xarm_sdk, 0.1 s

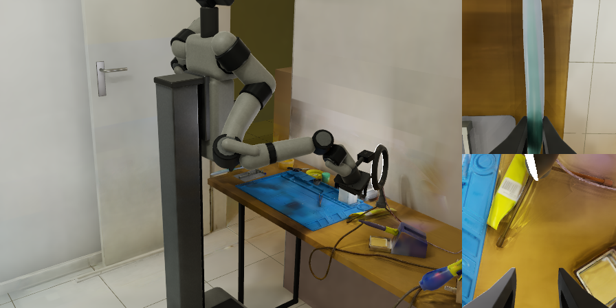R 291 -452 145, 59 4 -80, 7 -100 0, 30. L 285 212 28, -22 1 -98, 2 100 1, 10. Base. Camera -984 -1381 837, 59 73 -34, 78 -62 0
right.set_servo_cartesian([290.8, -451.9, 145.0, -179.7, -36.6, 3.6])
right.set_gripper_position(282)
left.set_servo_cartesian([284.9, 212.2, 27.8, 179.5, -12.5, 178.8])
left.set_gripper_position(96)
base.move(0.0, 0.0, 0.0)

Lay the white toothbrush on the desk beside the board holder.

right.set_servo_cartesian([290.9, -452.1, 145.1, -179.8, -36.6, 3.6])
right.set_gripper_position(285)
left.set_servo_cartesian([283.9, 212.9, 20.8, 179.3, -12.5, 178.9])
left.set_gripper_position(29)
